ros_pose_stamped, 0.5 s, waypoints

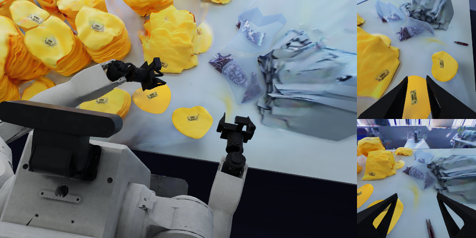R 397 -375 193, 93 -3 -37, -3 -100 0, 89. L 531 -55 161, 27 -72 -64, -92 -39 6, 40. Camera 60 -192 1167, 29 4 -96, 15 -99 0
right_pose: {position: {x: 0.3974, y: -0.3748, z: 0.1927}, orientation: {x: 0.826, y: -0.014, z: 0.563, w: 0.010}}
right_gripper: {position: 0.0888}
left_pose: {position: {x: 0.5306, y: -0.0551, z: 0.1614}, orientation: {x: 0.762, y: -0.488, z: 0.340, w: 0.256}}
left_gripper: {position: 0.0401}

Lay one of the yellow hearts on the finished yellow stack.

left_pose: {position: {x: 0.5807, y: -0.0276, z: 0.0895}, orientation: {x: 0.642, y: -0.676, z: 0.254, w: 0.256}}
left_gripper: {position: 0.0395}
